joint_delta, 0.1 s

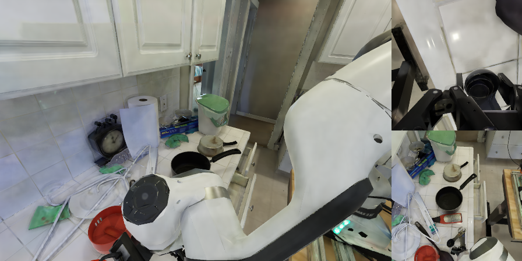R joints 70 39 -28 -104 4 131 149, 470 402 56, 6 -24 -97, 97 -21 11, 44. Camera 326 585 585, 39 -77 -50, -88 -48 6

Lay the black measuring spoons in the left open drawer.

R505497495507498490502460
